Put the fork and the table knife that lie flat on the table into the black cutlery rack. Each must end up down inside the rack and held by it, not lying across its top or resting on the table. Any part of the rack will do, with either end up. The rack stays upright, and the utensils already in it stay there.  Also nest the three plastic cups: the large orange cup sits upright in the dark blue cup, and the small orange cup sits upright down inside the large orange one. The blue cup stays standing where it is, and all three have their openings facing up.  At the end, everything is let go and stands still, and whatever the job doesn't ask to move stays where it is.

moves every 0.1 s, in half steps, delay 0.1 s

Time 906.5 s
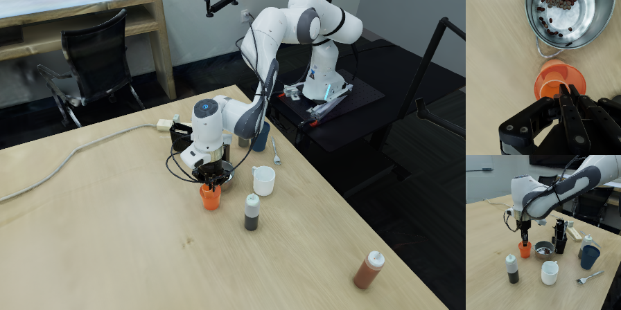C544 R483721430501600500599499485008e547615523

R496540498
R499530497
R499526497
R498514499500498500514
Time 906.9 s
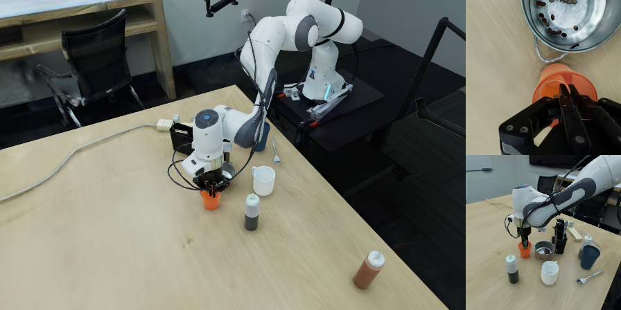C544 R483729430501600500599499485008e547620521

R498502499500498500508
R499502502500500500508
hold
R500486500
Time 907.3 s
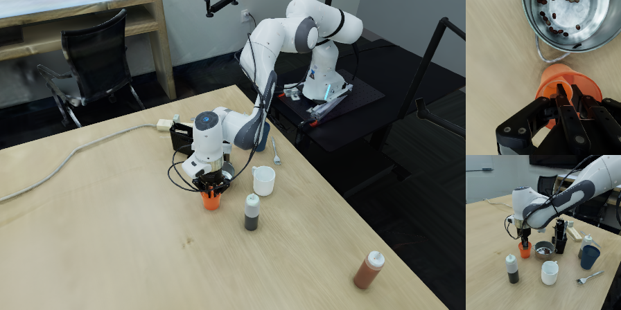C544 R482730430501600500599499486015e547621521

R500472500
R500454500
R501446503
R496458503500500500540
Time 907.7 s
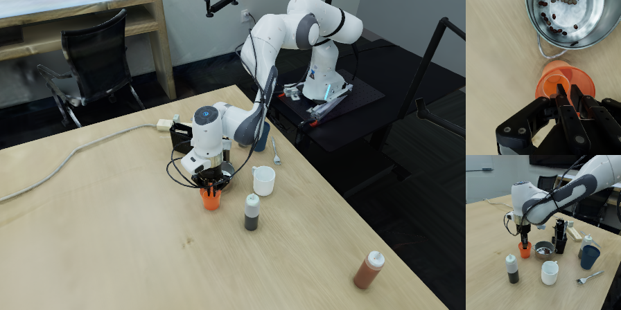C544 R482724429500600500599500486015e547618522

R493470506500500500540
R496490505501500498540
R499496502501500498540
R502498496498500499540
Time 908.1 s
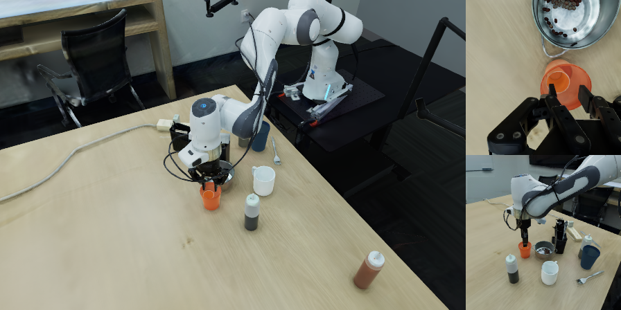C544 R481719430500600501599500486042e547615522

R502500496498500499540
R500500500500500500531
R502498501500500500522
R500498500500500500512
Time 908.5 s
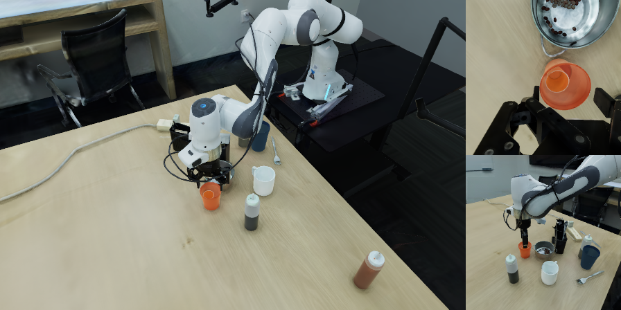C544 R481719430500600500599500486081e547615522

hold
hold
hold
R503516499
R504534497
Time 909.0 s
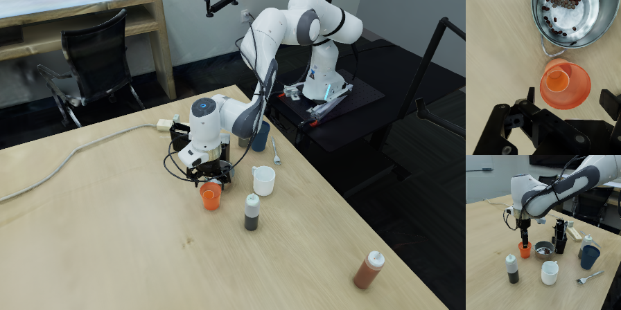C544 R481719430500600500599500486088e547616522

R500544496
R495540496
R496518498500500500460
R498502499500500500460
